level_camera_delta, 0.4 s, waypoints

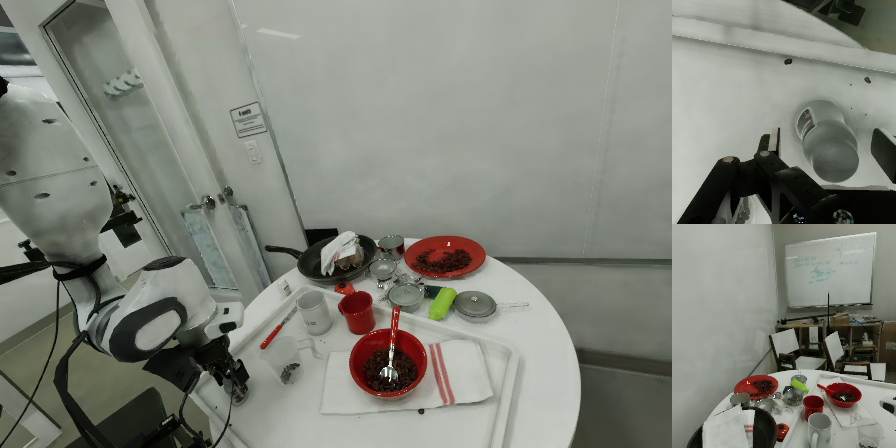R -370 519 422, -1 100 0, -88 -1 48, 67. Camera 566, -10 39 92, 97 24 0

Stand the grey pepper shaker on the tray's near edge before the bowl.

R501500500500500500461
